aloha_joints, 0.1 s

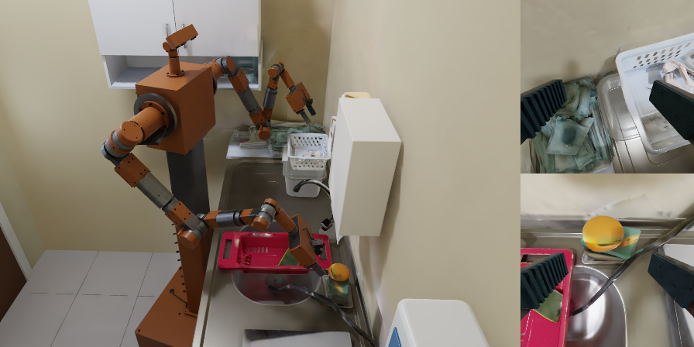R joints 134 -92 -77 -78 5 89 -29, 652 -290 301, 56 16 -81, 32 -95 3, 88. L joints -112 -76 76 -146 -22 133 -5, 412 512 428, 58 0 -81, 0 -100 0, 88. Camera 785 -1243 1306, -28 78 -56, 94 34 0
[-1.950, -1.324, 1.329, -2.540, -0.391, 2.318, -0.088, 1.00, 2.337, -1.603, -1.348, -1.366, 0.094, 1.552, -0.506, 1.00]

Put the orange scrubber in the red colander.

[-1.950, -1.324, 1.329, -2.540, -0.391, 2.318, -0.088, 1.00, 2.391, -1.609, -1.336, -1.231, 0.088, 1.478, -0.488, 1.00]
